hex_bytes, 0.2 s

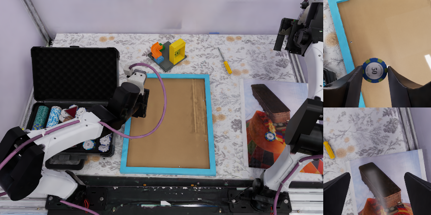R 432 684 643, 20 66 73, 97 0 -26, 85. L -94 812 503, 28 56 78, 95 -2 -32, 38. Camera 929, -2 86 51, 100 2 0

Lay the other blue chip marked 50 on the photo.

80080080080080080005283895F86474E82886BA39
